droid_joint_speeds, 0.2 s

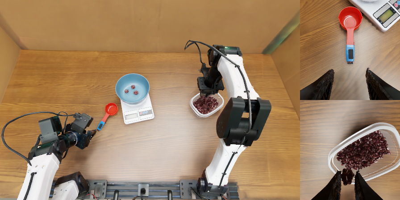R joints -3 121 109 -84 -1 -5, 392 -276 132, -5 0 -100, 4 -100 -1, 17. L joints 18 54 24 -31 28 39, 231 242 86, 55 -31 -77, -48 -88 0, 51. Camera 13 -18 799, 46 -1 -89, 0 -100 1

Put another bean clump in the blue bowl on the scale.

[0.30, 0.03, 0.10, -0.06, -0.02, 0.20, 0.86, 0.00, 0.00, 0.00, 0.00, 0.00, 0.00, 0.47]
